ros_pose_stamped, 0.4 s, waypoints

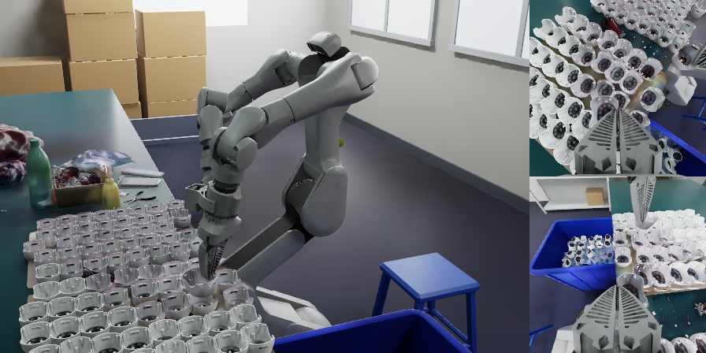R 150 246 145, 6 57 -82, 100 -10 1, 3. L 257 481 162, 14 -20 -97, -83 -56 0, 3. Base. Camera 549 1662 847, -32 -88 -34, -94 35 0
right_pose: {position: {x: 0.1503, y: 0.2464, z: 0.1449}, orientation: {x: -0.706, y: -0.641, z: -0.224, w: 0.199}}
right_gripper: {position: 0.0027}
left_pose: {position: {x: 0.2574, y: 0.4807, z: 0.1622}, orientation: {x: 0.877, y: -0.464, z: 0.108, w: 0.056}}
left_gripper: {position: 0.0027}
base: {forward: 0.0000, left: 0.0000, turn_left: 0.000}

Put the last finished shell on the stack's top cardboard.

right_pose: {position: {x: 0.1392, y: 0.2909, z: 0.1431}, orientation: {x: -0.707, y: -0.641, z: -0.217, w: 0.204}}
right_gripper: {position: 0.0000}
left_pose: {position: {x: 0.2573, y: 0.4807, z: 0.1623}, orientation: {x: 0.877, y: -0.464, z: 0.108, w: 0.056}}
left_gripper: {position: 0.0000}
base: {forward: -0.0001, left: -0.0002, turn_left: 0.000}
